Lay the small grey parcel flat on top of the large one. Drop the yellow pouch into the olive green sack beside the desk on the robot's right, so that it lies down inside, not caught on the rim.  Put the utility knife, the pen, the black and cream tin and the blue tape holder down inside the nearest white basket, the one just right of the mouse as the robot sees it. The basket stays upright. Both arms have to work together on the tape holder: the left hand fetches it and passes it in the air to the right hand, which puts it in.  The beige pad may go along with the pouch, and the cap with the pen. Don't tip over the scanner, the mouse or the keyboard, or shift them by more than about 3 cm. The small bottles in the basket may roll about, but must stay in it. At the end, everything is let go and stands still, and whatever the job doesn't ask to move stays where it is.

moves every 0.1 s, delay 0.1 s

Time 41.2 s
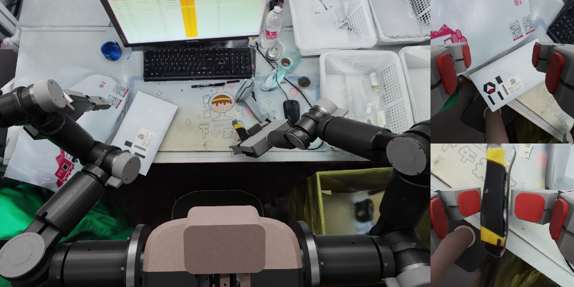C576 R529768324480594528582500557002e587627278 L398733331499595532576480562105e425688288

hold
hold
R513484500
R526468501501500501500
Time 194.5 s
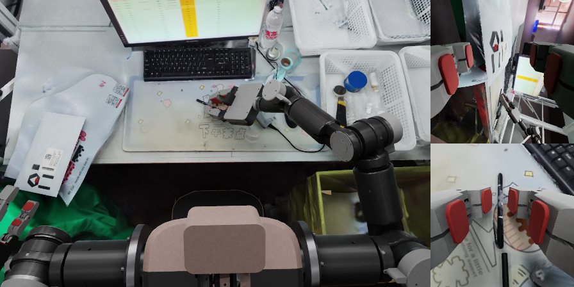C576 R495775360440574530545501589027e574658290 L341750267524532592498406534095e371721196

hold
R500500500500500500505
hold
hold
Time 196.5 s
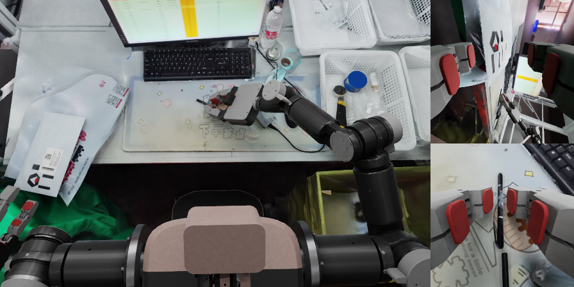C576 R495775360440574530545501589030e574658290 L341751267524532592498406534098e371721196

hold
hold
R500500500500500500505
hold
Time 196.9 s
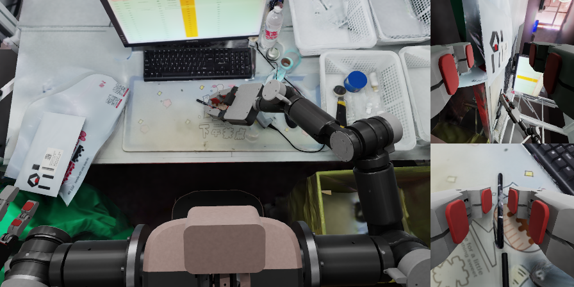C576 R495775360440574530545501589029e574658290 L341750267524532592498406534096e371721196

hold
hold
R501502500
R501503500
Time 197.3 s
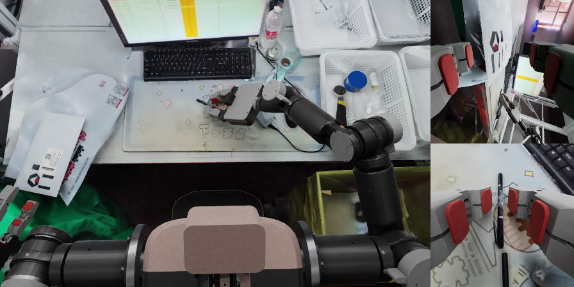C576 R495775360440574530545501589029e574658290 L341750267524532592498406534094e371721196

R501503500
R501503500 L500500500500500500505
R500502500500500500494
R500502500500500500492
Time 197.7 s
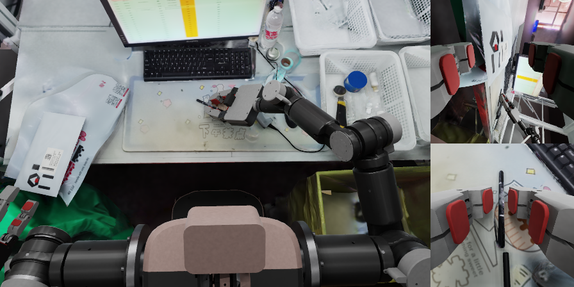C576 R495777359440574530545501589017e575659290 L341750267524532592498406534093e371721196

R500502500500500500496 L500500500500500500506
R500502499500500500495
R500502499500500500496
R500502500500500500495 L500500500500500500505
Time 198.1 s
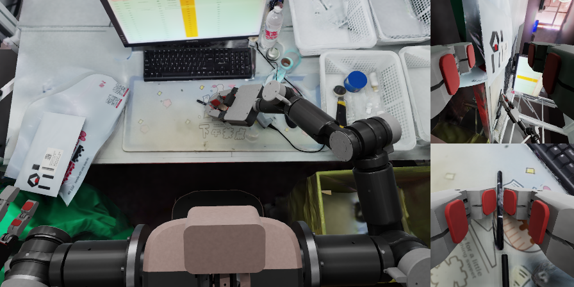C576 R495777360440574530545501589009e574659290 L341750267524532592498406534100e371721196

R500501500500500500506e494500498
Re494499498
L500500500500500500507
hold
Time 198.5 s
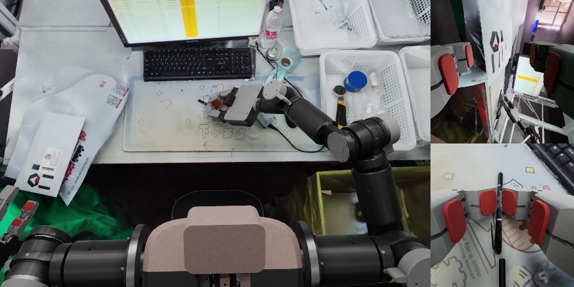C576 R495777360440574530546501589008e573659290 L341750267524532592498406534096e371721196

R500498500
R500496500 L500500500500500500506
R500494499
R500492499
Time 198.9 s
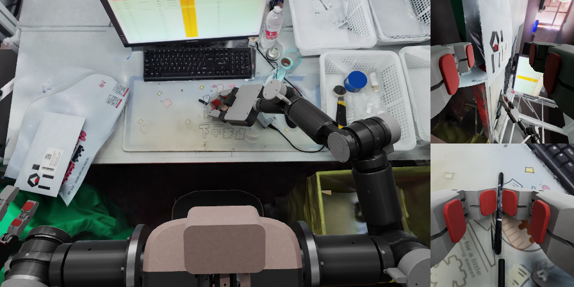C576 R496777360440574530545500589008e573658289 L341750267524532592498406534092e371721196

R500488498 L500500500500500500506
R500485496
R500481495
R500478493 L500500500500500500505
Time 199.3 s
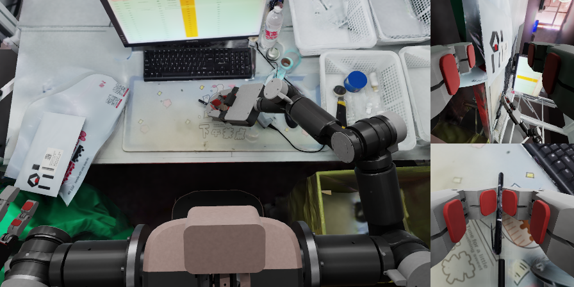C576 R496771357440575529545501589008e574653288 L341750267524532592498406534099e371721196

R500487497
R500496501
hold
hold
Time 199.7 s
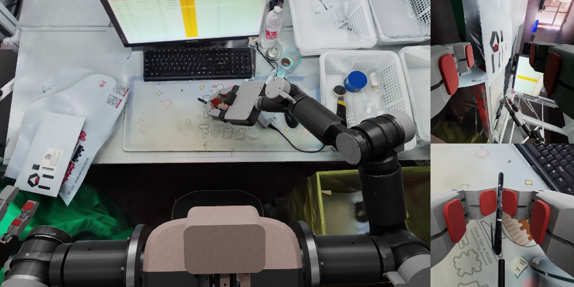C576 R495767357440574530545500589008e574649287 L341750267524532592498406534096e371721196

hold
hold
hold
hold
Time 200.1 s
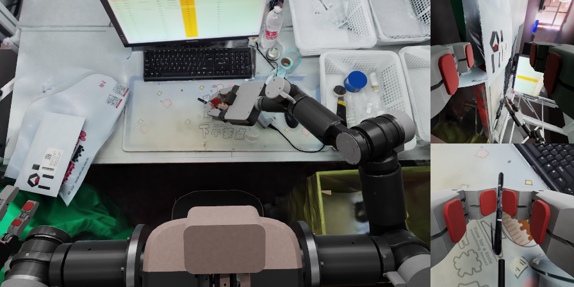C576 R495766357440574530545500589008e574649287 L341750267524532592498406534094e371721196

hold
L500500500500500500505
hold
hold
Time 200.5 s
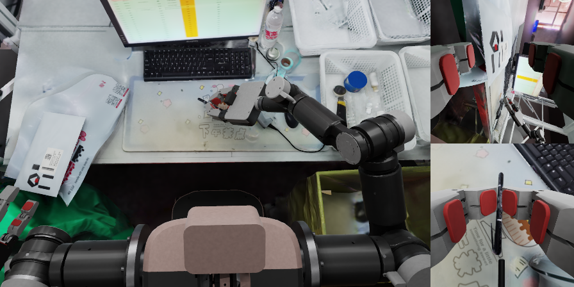C576 R495766357440574530545500589008e574649287 L341750267524532592498406534094e371721196

L500500500500500500505
hold
hold
L500500500500500500506
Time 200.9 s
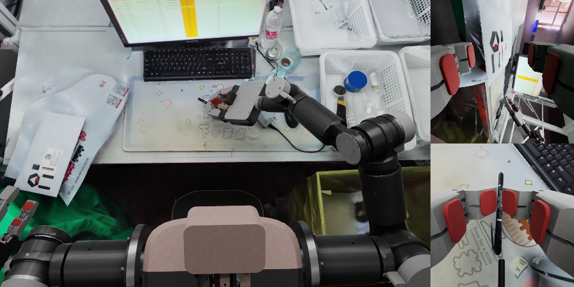C576 R495766357440574530545500589008e574649287 L341750267524532592498406534099e371721196

hold
hold
L500500500500500500506
hold
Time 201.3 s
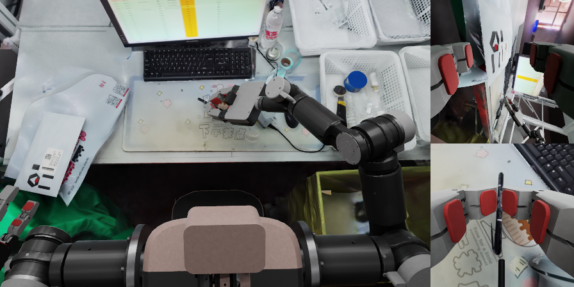C576 R495766357440574530545500589008e574649287 L341750267524532592498406534096e371721196

hold
L500500500500500500507
hold
hold
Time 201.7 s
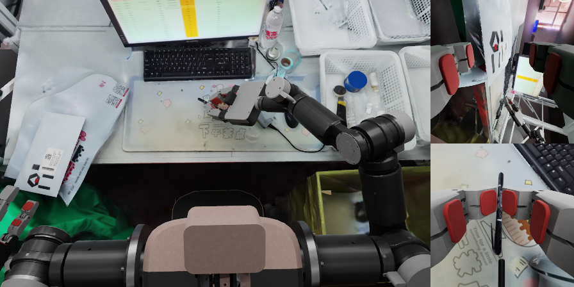C576 R495766357440574530545500589008e574649287 L341750267524532592498406534093e371721196

L500500500500500500506
hold
hold
L500500500500500500505
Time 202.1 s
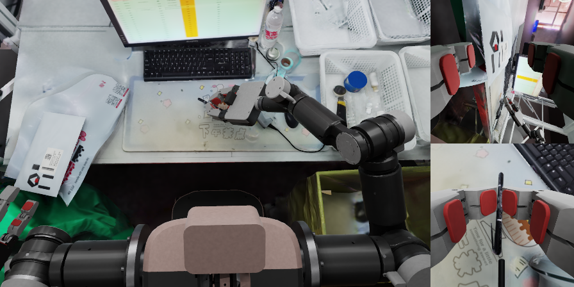C576 R495766357440574530545500589008e574649287 L341750267524532592498406534100e371721196

hold
hold
L500500500500500500505
hold
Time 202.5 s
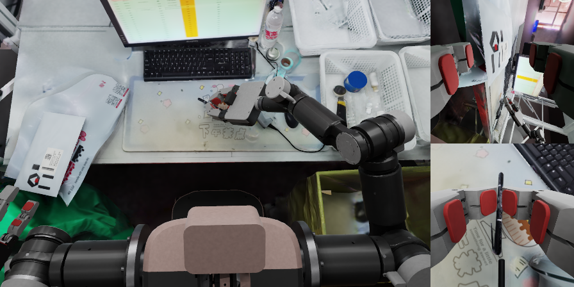C576 R495766357440574530545500589008e574649287 L341750267524532592498406534095e371721196

hold
hold
hold
hold
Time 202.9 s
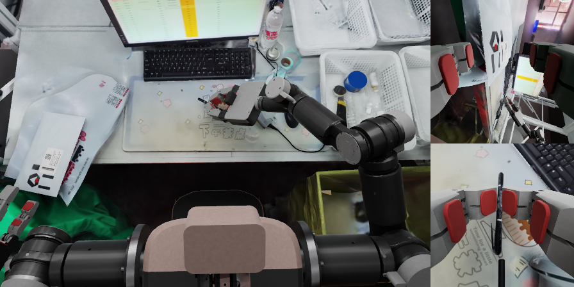C576 R495766357440574530545500589008e574649287 L341750267524532592498406534095e371721196

hold
hold
hold
hold
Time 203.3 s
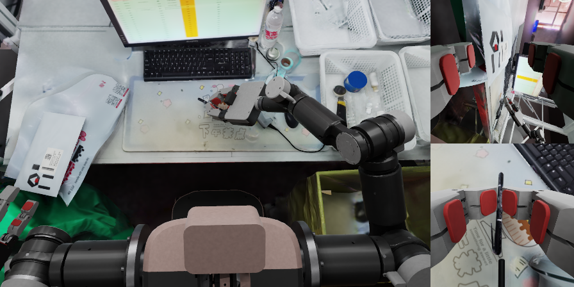C576 R495766357440574530545500589008e574649287 L341750267524532592498406534097e371721196

L500500500500500500505
hold
hold
L500500500500500500505
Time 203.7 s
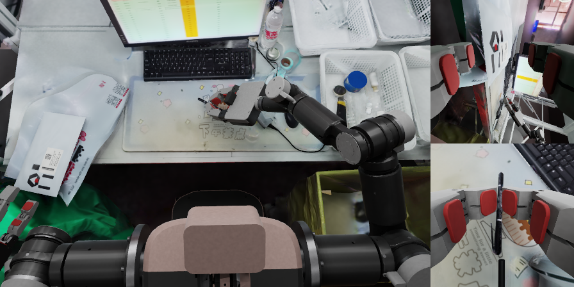C576 R495767357440574530545500589008e574649287 L341750267524532592498406534099e371721196

hold
hold
L500500500500500500506
hold
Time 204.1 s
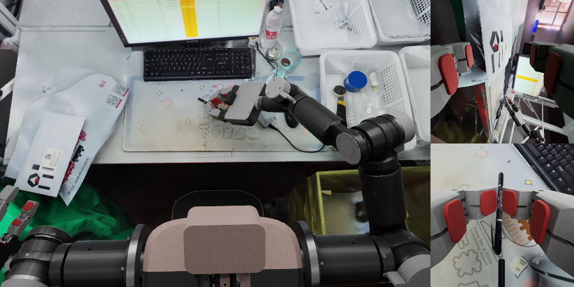C576 R495766357440574530545500589008e574649287 L341750267524532592498406534094e371721196

hold
L500500500500500500506
hold
hold
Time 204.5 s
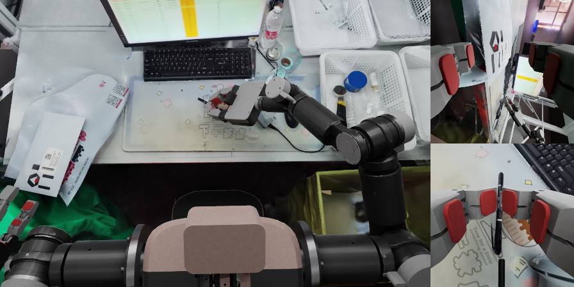C576 R495766357440574530545500589008e574648286 L341750267524532592498406534096e371721196

L500500500500500500507
R507481503500506500500
R513462506500512500500
R522455508501514499500 L500500500500500500506
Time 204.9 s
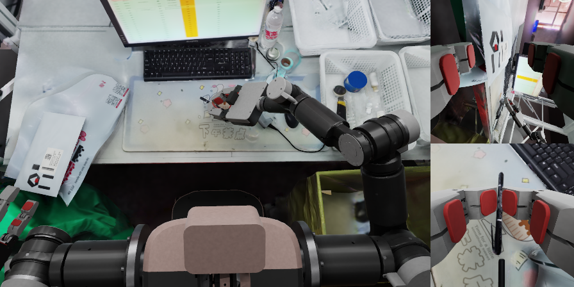C576 R499759358443574535554501584008e573642282 L341750267524532592498406534100e371721196

R528455508501515499500
R539468507501514500500
R549480505501511500500 L500500500500500500505
R553490502500510500500
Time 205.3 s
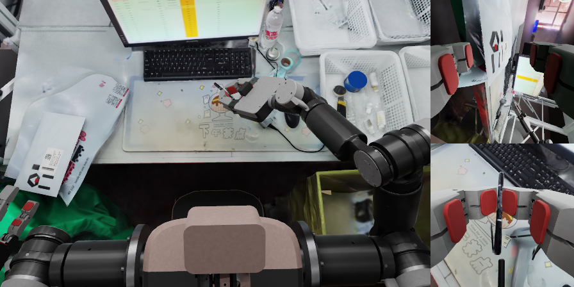C576 R515746360452575546569501572008e576627273 L341750267524532592498406534097e371721196

R553494501500509500500
R553494502500509500500 L500500500500500500505
R554495501499510501500
R553495502500509501500
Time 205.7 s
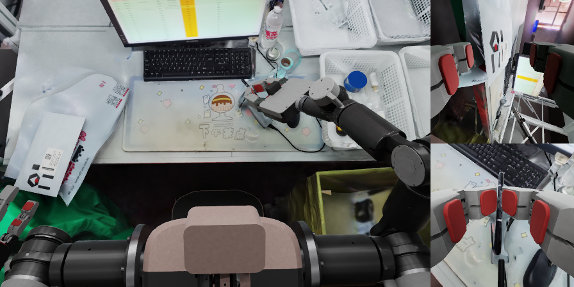C576 R541743362460574553580500560008e590620272 L341750267524532592498406534096e371721196

R553496502500509500500
R553496500499509501500
R554495502500509500500
R553495502500510500500
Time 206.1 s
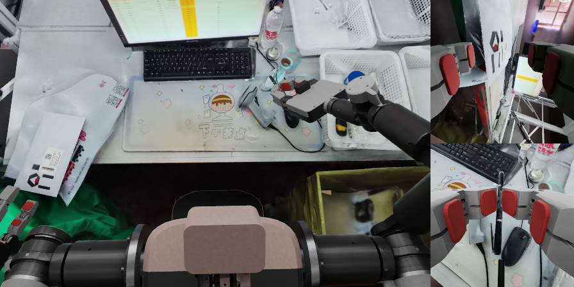C576 R565741364468575558588501548008e604616270 L341750267524532592498406534098e371721196

R553496501500510500500
R554497500501511501500
R554499499500512501500
R553500498500513500500e517497492
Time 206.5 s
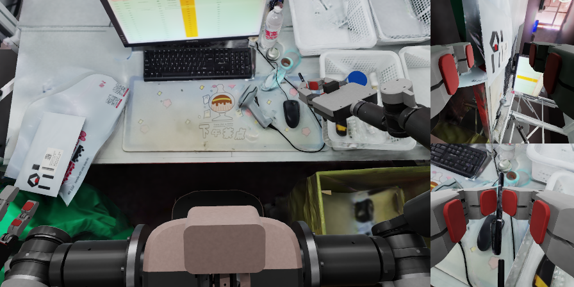C576 R586741364476574562594501535008e613615267 L341750267524532592498406534099e371721196

R554500497500513499500
R553501496500514501500
R553502496500515501500
R552504494500516500500
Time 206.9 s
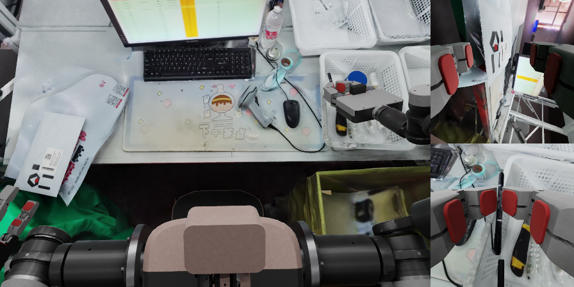C576 R613741363493574566599500511008e622615264 L341750267524532592498406534095e371721196

R553504494500516500500
R551508494500515500500 L500500500500500500505
R550512494500515500500
R535528495500511501500
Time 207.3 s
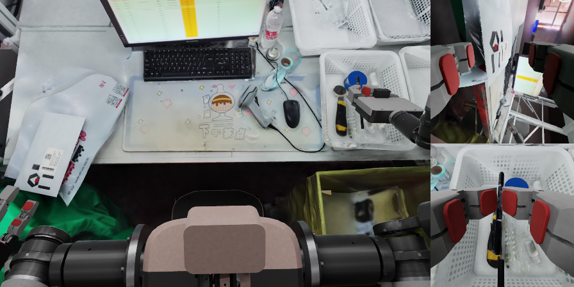C576 R632745361507575566600500490008e634621263 L341750267524532592498406534094e371721196

R520542496500507501500e571560498 L500500500500500500505
R507544496500504501500e555562502
R498543496
R498535499 L500500500500500500506
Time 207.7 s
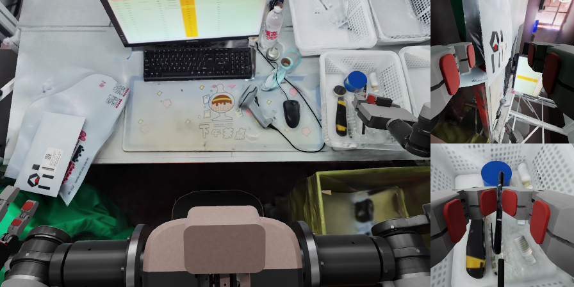C576 R638762361511574566599500483008e653640264 L341750267524532592498406534099e371721196

R498534496
R499527496e513533499
R500521497e512529495 L500500500500500500507
R500514498
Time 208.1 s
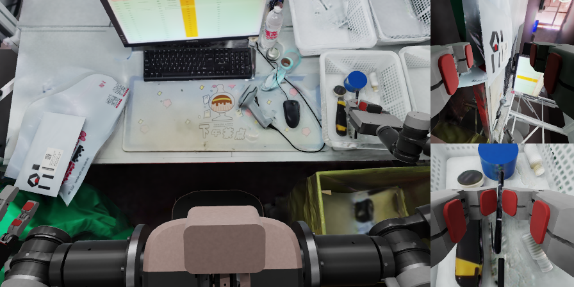C576 R638773360511574566599500484008e658653265 L341750267524532592498406534097e371721196

R499509498
R500504499500500500514 L500500500500500500506
R500501500500500500514e505507494
Re504506495
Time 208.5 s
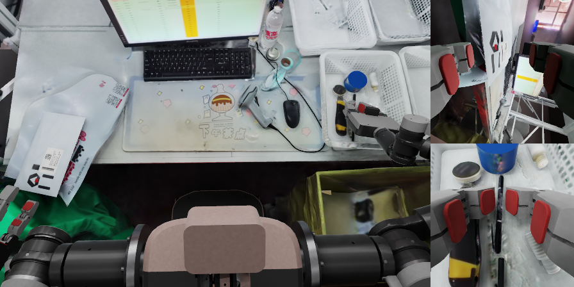C576 R638775360511574566599500484021e659657265 L341750267524532592498406534092e371721196

L500500500500500500506
hold
hold
hold
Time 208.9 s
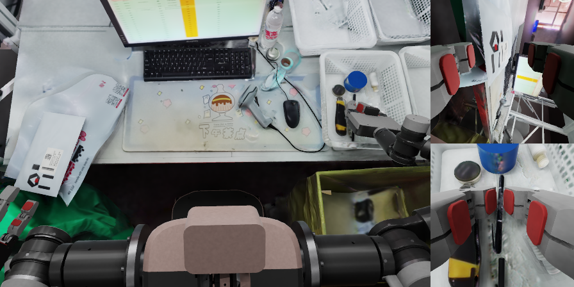C576 R638775360511574566599501483021e660658264 L341750267524532592498406534099e371721196

hold
hold
hold
hold
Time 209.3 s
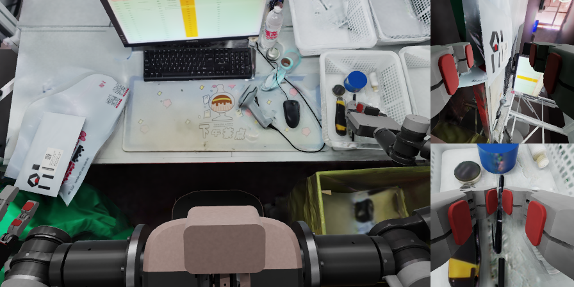C576 R638775360511574566599501483019e660658264 L341750267524532592498406534099e371721196

hold
hold
hold
hold
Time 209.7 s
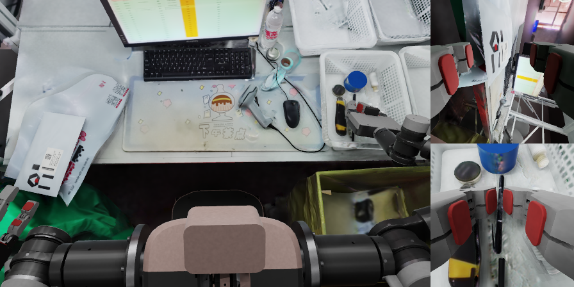C576 R638775360511574566599501483018e660658264 L341750267524532592498406534094e371721196

hold
hold
hold
hold
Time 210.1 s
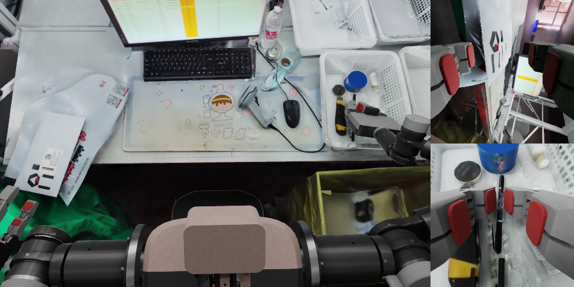C576 R638775360511574566599501483019e660658264 L341750267524532592498406534095e371721196

L500500500500500500505
hold
hold
L500500500500500500505
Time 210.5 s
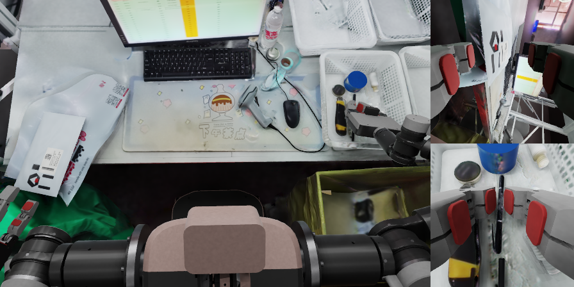C576 R638775360511574566599501483019e660658264 L341750267524532592498406534097e371721196

hold
hold
L500500500500500500506
hold
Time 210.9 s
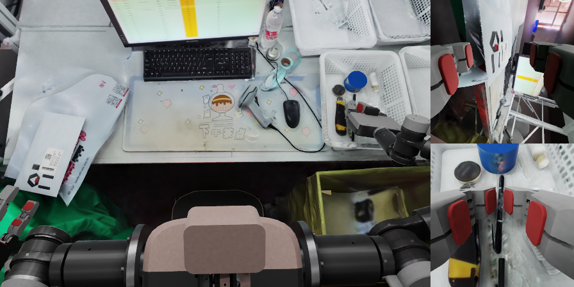C576 R638775360511574566599501483020e660658264 L341750267524532592498406534094e371721196

hold
L500500500500500500506
hold
hold
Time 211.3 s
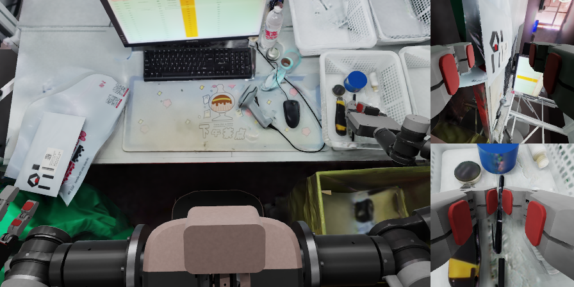C576 R638775360511574566599501483020e660658264 L341750267524532592498406534092e371721196

L500500500500500500506
hold
hold
L500500500500500500506
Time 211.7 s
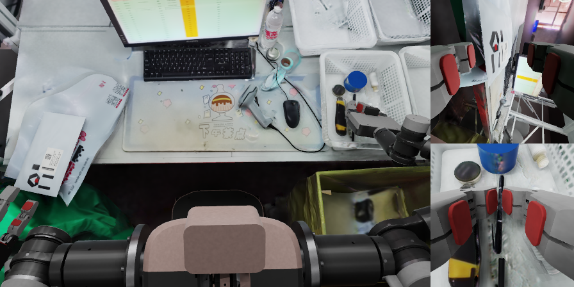C576 R638775360511574566599501483019e660658264 L341750267524532592498406534098e371721196

hold
hold
L500500500500500500505
hold
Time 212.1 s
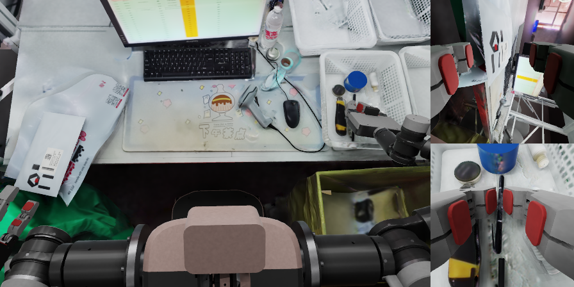C576 R638775360511574566599501483018e660658264 L341750267524532592498406534098e371721196

hold
hold
hold
hold
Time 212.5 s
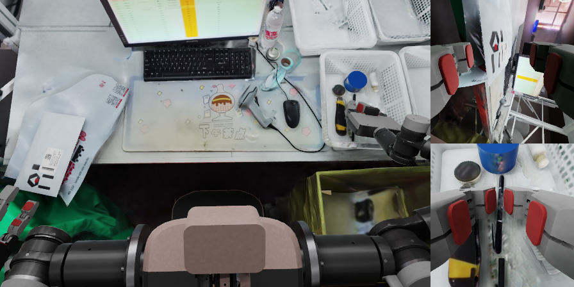C576 R638775360511574566599501483018e660658264 L341750267524532592498406534095e371721196

hold
hold
hold
hold
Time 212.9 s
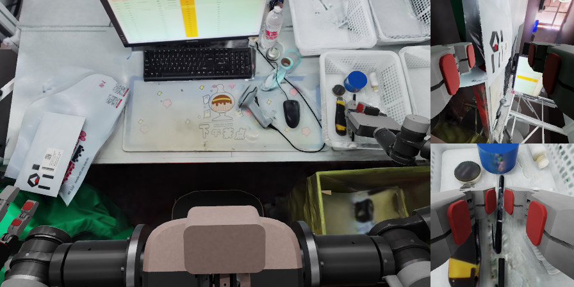C576 R638775360511574566599501483021e660658264 L341750267524532592498406534096e371721196

hold
hold
hold
hold
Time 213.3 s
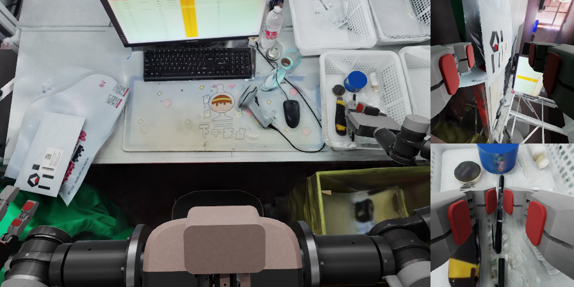C576 R638775360511574566599501483021e660658264 L341750267524532592498406534097e371721196

hold
hold
L500500500500500500505
hold
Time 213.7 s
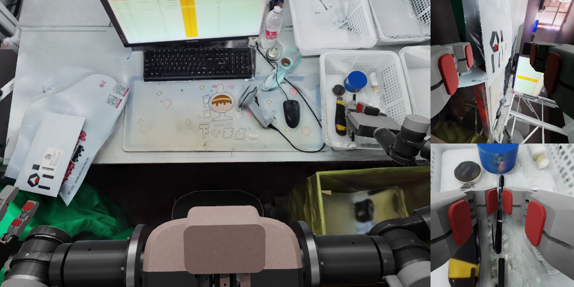C576 R638775360511574566599501483020e660658264 L341750267524532592498406534095e371721196

hold
L500500500500500500506
hold
hold
